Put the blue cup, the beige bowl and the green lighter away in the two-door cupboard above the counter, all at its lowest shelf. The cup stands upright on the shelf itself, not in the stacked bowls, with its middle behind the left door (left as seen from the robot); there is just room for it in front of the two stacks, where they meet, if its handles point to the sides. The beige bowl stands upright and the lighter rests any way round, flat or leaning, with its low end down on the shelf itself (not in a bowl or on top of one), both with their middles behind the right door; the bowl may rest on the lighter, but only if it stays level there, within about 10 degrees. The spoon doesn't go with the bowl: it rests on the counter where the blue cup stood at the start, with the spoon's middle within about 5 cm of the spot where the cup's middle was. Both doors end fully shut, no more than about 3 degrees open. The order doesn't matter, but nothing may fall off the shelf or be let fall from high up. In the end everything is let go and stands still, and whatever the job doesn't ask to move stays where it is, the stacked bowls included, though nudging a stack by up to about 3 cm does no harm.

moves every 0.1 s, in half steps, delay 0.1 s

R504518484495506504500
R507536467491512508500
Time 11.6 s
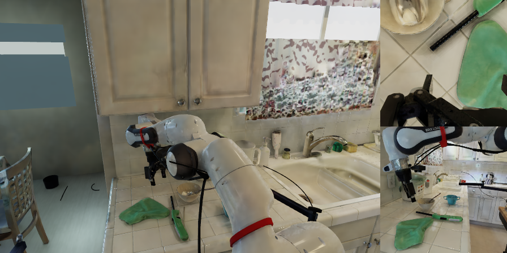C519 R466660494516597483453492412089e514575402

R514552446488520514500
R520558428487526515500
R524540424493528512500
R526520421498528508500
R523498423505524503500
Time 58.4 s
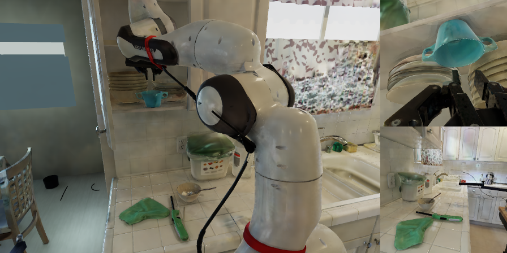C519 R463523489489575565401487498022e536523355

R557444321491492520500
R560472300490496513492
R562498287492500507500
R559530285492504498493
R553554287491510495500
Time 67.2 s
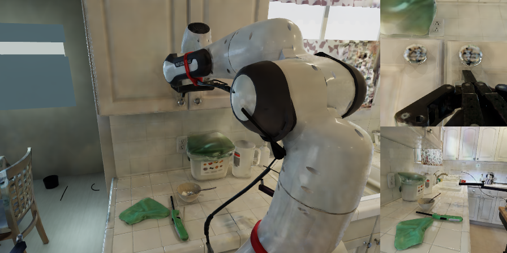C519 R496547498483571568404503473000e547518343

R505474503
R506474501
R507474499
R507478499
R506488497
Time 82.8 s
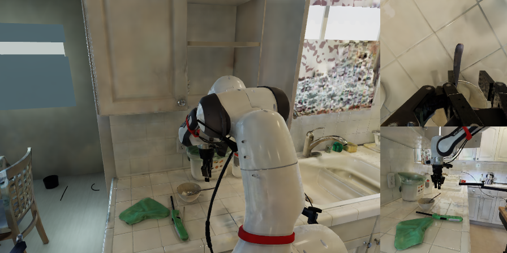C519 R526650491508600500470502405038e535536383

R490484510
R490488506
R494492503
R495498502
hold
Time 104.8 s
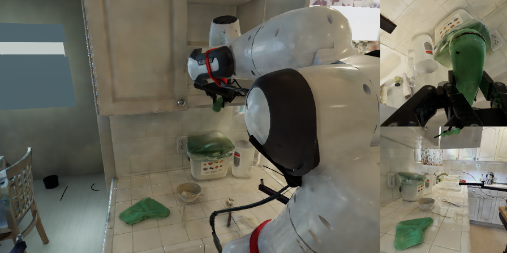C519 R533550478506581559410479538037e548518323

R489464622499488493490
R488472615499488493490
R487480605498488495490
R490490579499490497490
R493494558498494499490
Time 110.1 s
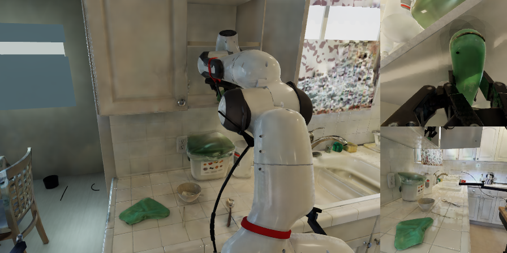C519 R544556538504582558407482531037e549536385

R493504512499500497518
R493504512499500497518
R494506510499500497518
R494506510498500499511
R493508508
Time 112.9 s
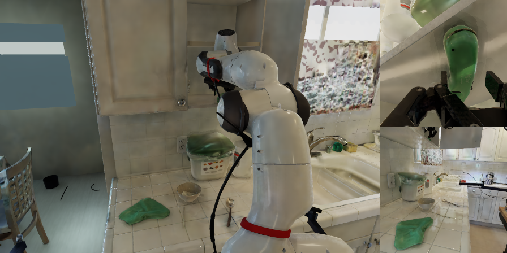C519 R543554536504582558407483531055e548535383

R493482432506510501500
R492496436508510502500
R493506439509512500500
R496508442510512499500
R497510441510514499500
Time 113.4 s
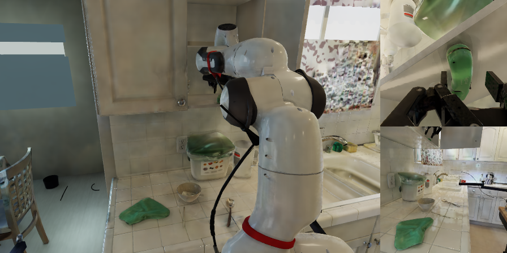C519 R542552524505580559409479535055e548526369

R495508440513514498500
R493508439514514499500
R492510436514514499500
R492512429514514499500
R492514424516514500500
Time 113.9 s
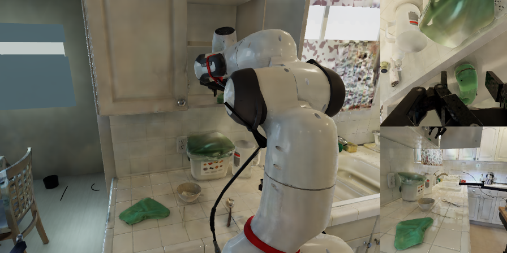C519 R541554515508578562412477541055e548521356

R487524408520516502500
R484532394521518503500
R474552382523520504500
R467566378523520504500
R457592384524520502500
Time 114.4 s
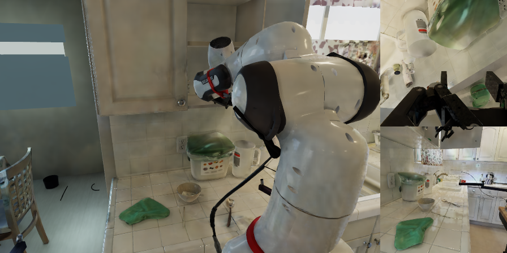C519 R539562497514572568418471549055e547518338

R455612392522518501500
R450636417521514500500
R445650439516512500500
R443652470514508499500
R441650494510504499500
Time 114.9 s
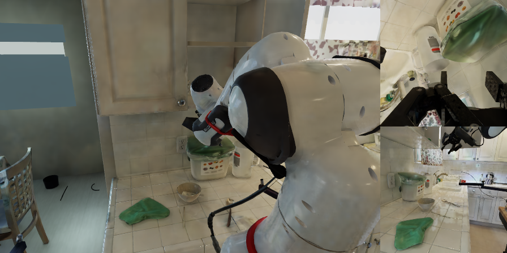C519 R530592480524566572423468555055e543518329

R439648511505498503500
R434650523502494508500
R432656526498490512500
R432662526493488517500
R435664525490484522500
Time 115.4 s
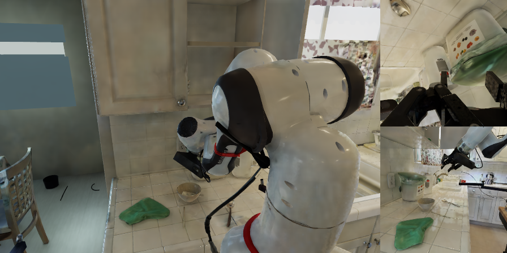C519 R523624476524567570422470555055e542519343

R436664528486482524500
R444652530485480526500
R446644531484480528500
R455604535488482525500
R463570537492486523500
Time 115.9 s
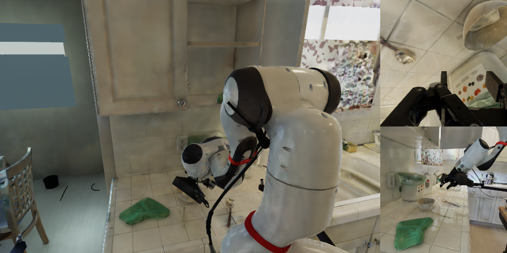C519 R519649474512575565421468552055e548522361

R468532537497490517500
R470506536502492513500
R472492533505494512500
R473488528504494509500
R474488526504494509500
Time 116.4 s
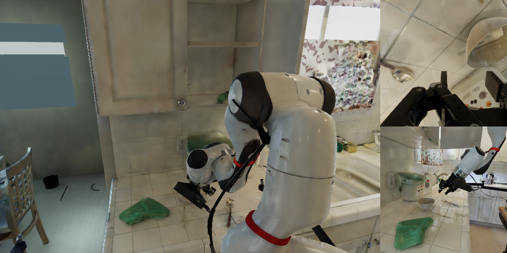C519 R518654476508577564421466550055e552526369

R476490526504494509500
R480494523502496508500
R487498515502498505500
R492502509
R496502503
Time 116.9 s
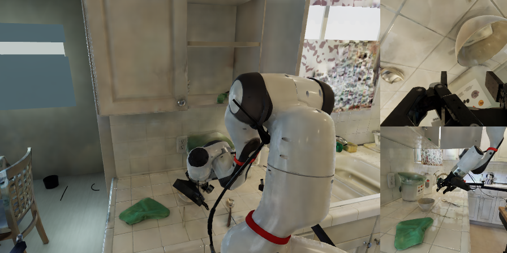C519 R515653480504576565421463548055e552526371

hold
hold
R502498497
R502498497
R502498497
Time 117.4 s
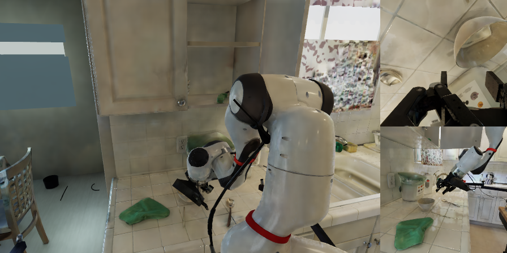C519 R515654479503576565421463548054e552527371

R502498497
R502498497
R504498497
R504498497
R504498497
R502498497
R502498497
R502498497
R502498497
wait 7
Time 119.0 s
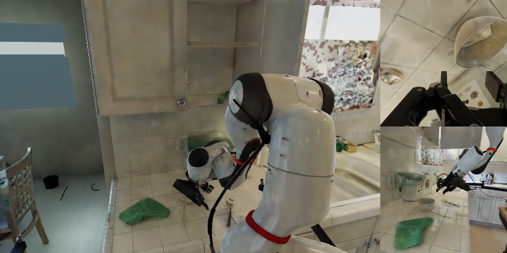C519 R515653479504576565421463548054e553527372

hold
R499530518
R497560535
R496590553
R487610568
R485604572497498505500
R484592569497498505500e552586603
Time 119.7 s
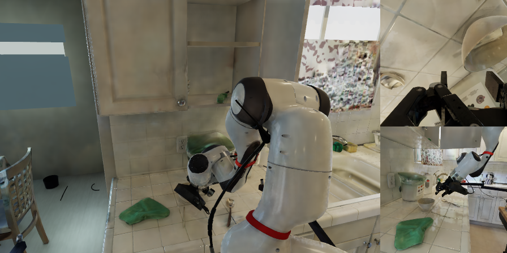C519 R517663484506575565421464549054e556532379

R490578563e552580587
R494570559
R497552546
R497536535
R495524525
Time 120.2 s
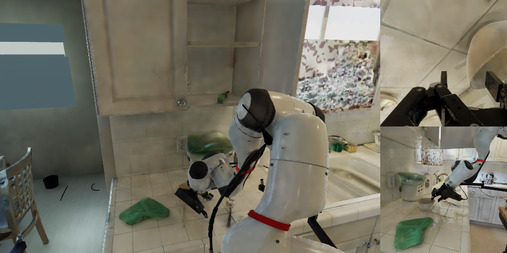C519 R517672491505576565423462550054e562541390

R495516518498494499500e525526521
R495516513499494497500e522522517
R498516512499494497500
R499520511
R498516508
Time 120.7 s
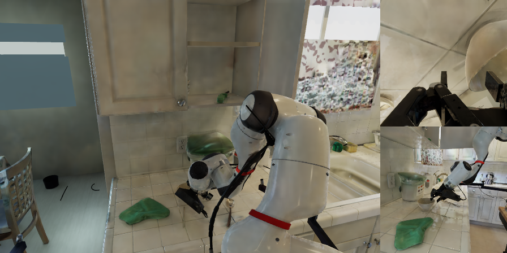C519 R516673493504576565421462549054e564543391

R497508505
R498502503
hold
R501494498
R502494497
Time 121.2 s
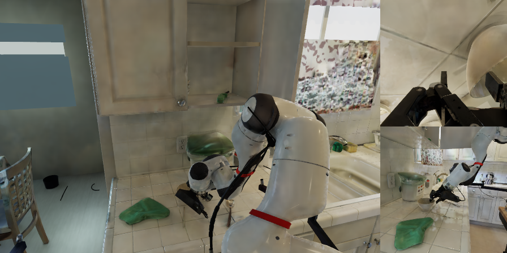C519 R516675494503576565421462548054e565545393

R502496497
R504496497
R504496497
R504496497
R502496497
R502496497
R502496497
R502496497
R502498497
R501498494
R501500494
R500500496
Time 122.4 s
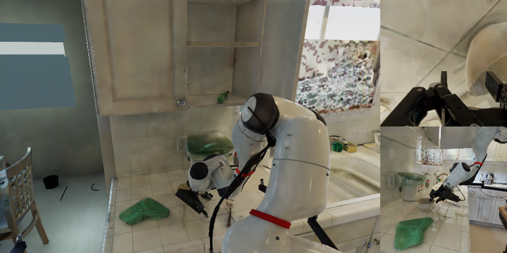C519 R516674493503576565421463548054e565544393

hold
hold
hold
hold
R502502501499502502460
R502502501499502502460
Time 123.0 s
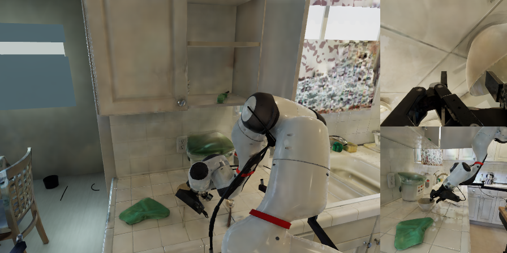C519 R516674493503576565420463548047e565544392

R502502501499502502460
R502502501499502502460
R500502500499502502468
R500502500500502500478
R499500502500500500487
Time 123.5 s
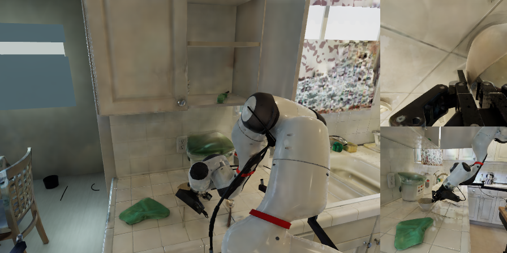C519 R516674493504576565421463548005e565544392

R499500502500500500495
hold
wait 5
R502462497500502496496
R507422492500502491496
R514364483502502480496
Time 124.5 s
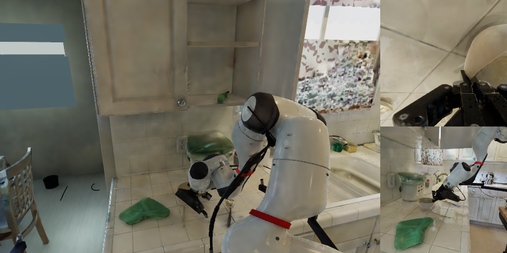C519 R517672494505576564422463551005e563541389

R517320470504502472496
R520296461504504464496
R526290450506504457496
R532298447505506455496
R538308445503506454496
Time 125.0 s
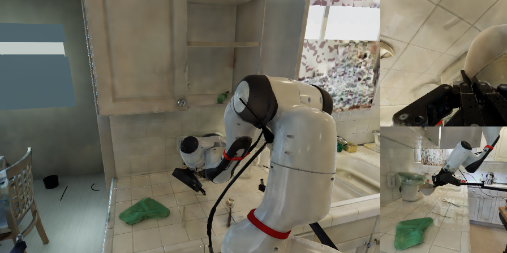C519 R519639492521573565420474555005e552527369

R539314451504506461496
R539316455503504467496
R539318463501500478496
R537318466502498485496
R540324470500496496496
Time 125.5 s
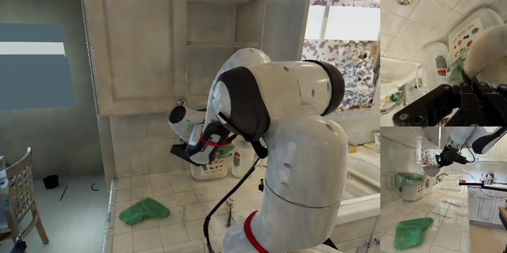C519 R524604487534568565420484558005e540519343

R539332471499496502496
R538350478496494507496
R534364485494492510496
R531372502492490514496
R531376515493488517496
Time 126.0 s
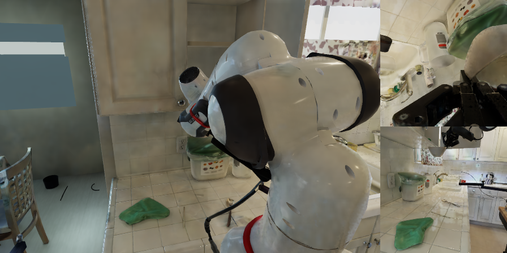C519 R532571483527570566422475558005e539519326

R531380534493486517496
R532382545493484517496
R533388560491482516496
R531394572491482516496
R527412582492482514496
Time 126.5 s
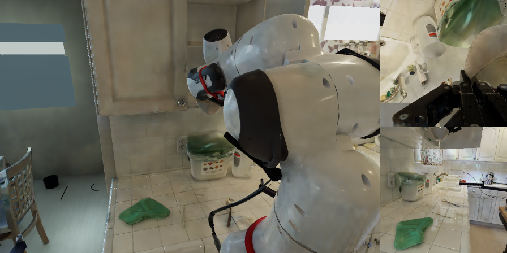C519 R541547487514573567424465554005e544518327

R524428587493482512496
R515454580493484508496
R509472569494486503496
R501490551495488502496
R496502536495490497496
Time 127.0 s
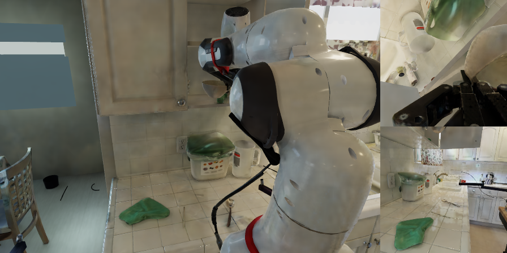C519 R545538495506574567424460551005e546517334

R494506527495490497496
R494508519496492495496
R495508518496492495496
R496508519496492495496
R499508518495494497496
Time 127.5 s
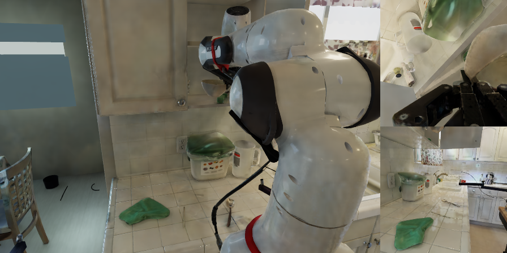C519 R544538497505575566423461550005e547517337

R501506514
R500502509
hold
hold
R498498495
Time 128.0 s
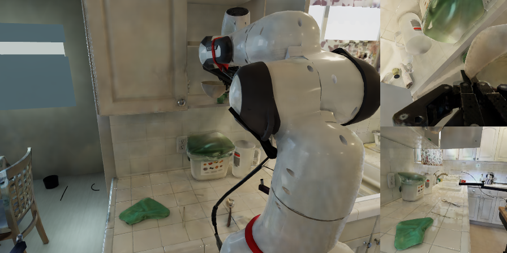C519 R544539499504576565421463549005e547518340

R500500496
R500500496
R502500497
R502500497
R502500497
R500500496
R500500496
R500500496
R500502496
R500502496
R500502496
R499504497
R501504498
R501504498
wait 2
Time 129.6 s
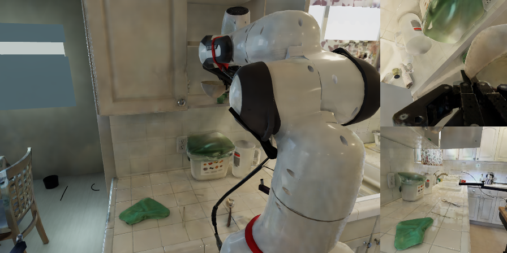C519 R544539499504576565421463549005e547518341

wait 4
R494508540
R487516580
R480524622500498500496
R472526656
R474522660
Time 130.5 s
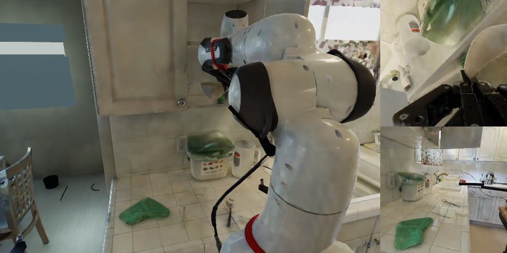C519 R541543509503577564421463548005e548520350

R477516650
R483508633
R484502617
R488498599503502499496
R489498585
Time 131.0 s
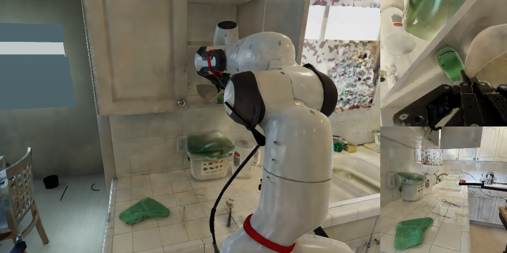C519 R538547526502576565420462547005e549525367

R493498570
R496498555
R499500547
R498504545
R499512543
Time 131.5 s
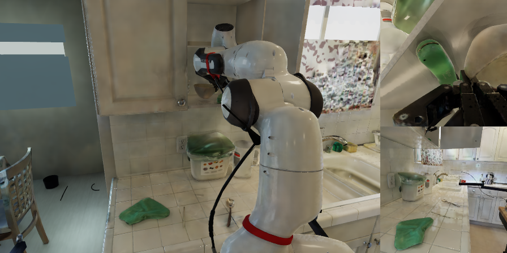C519 R536547534501576565420462546005e549530376

R498520545
R500520537
R502516529
R503508523
R504502518
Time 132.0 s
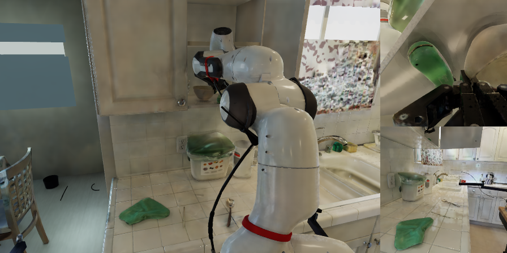C519 R536550537501576564420462547005e549532380

R505498516501504498524
R503500515499504497524
R505500516499504497522
R506504515499504497513
R504506514
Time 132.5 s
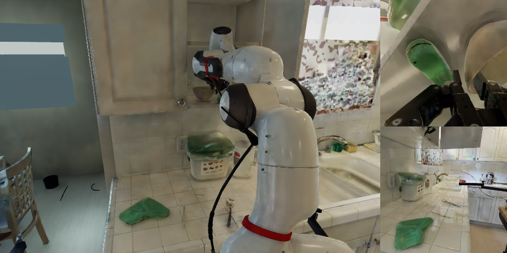C519 R536550538502576565420462547029e549533381

R503506511
R502504505
hold
hold
R500498496
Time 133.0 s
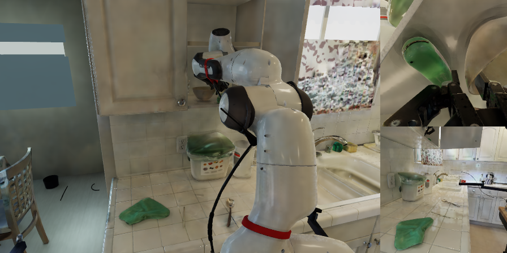C519 R536550540503576565421462548029e549534383

R500498496
R500500496
R500500496
R502500497
R502500497
R502500497
R502500497
R502500497
R502500497
R502500497
R502500497
R502500497
R502502497
hold
hold
R499502497
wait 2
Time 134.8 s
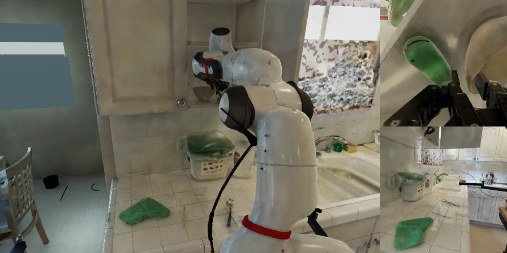C519 R536550539503576564421463548029e549534383

hold
hold
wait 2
R498482483501498498500
R497466464
R498452439500490496500
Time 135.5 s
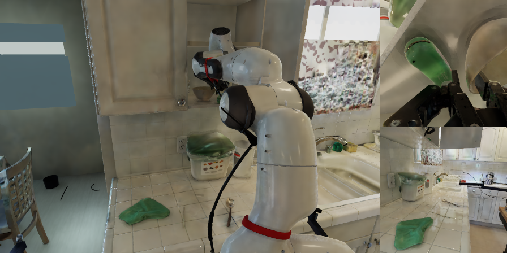C519 R536549538503576565420463548029e549532380

R496446417498486492500
R496454401494478490500
R495466394492474489500
R496478385491466488500
R496486381492462486500
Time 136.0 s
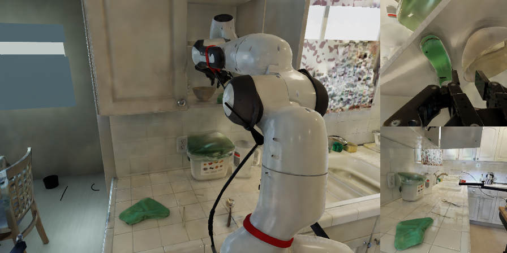C519 R535539523501577564413469539029e549525367

R497492370491456483493
R498494361493452480493
R499494339496442479491
R501494319498434476500
R512494303501434478493
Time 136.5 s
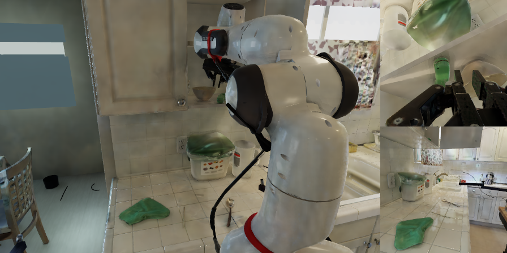C519 R533537496490581558402483506017e547519342

R524494293506436478500
R534494301510444483493
R538496310512450486500e518528313
R539496334512460491493e526536336
R536496355513468493500
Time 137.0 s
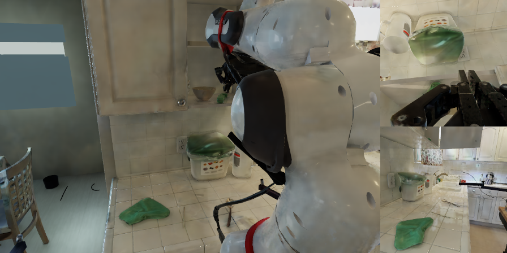C519 R541536464485581556402496479009e545520315

R534496382513474498494
R533494401513476498500
R533492417512476500500
R534490427511476501500
R540488433509474500500
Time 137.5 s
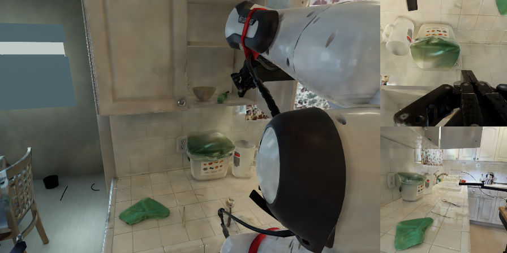C519 R550538444482579558405502468003e548527294

R547488437508474502500
R555486444508472502490
R561488449507470504497
R567488458505468503498
R572490465505466503500
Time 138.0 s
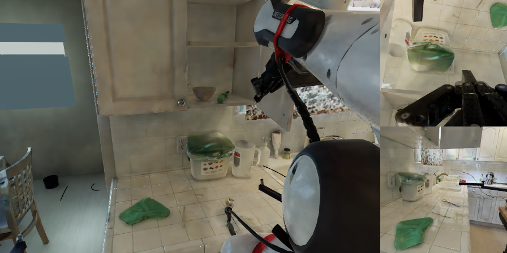C519 R563540430473579556411502454000e553533286

R579492478503466504500
R583490487503466504500
R591488498503466504500
R596484508501466503500
R602486518501466503500
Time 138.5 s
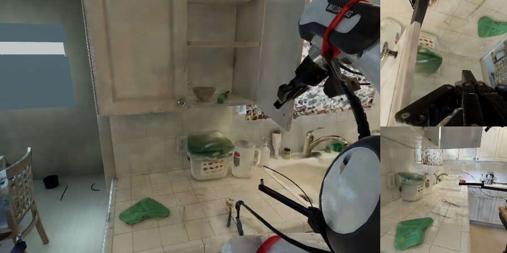C519 R575543424461577550420499440000e560533286

R609486527501466503500
R606486539503466502500
R604484547504468500500
R593480559506470501500
R582476567506472501500
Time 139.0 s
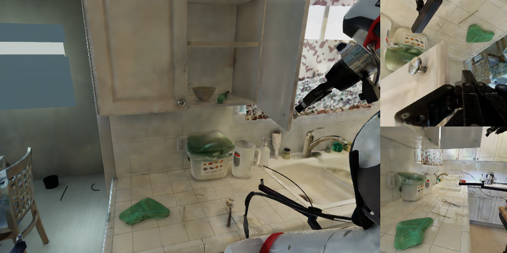C519 R592546425449575543433497425000e571529296

R570474576508474502500
R561472580509478500500
R546472581510482499500
R537470578508484498500
R517470572508490498500
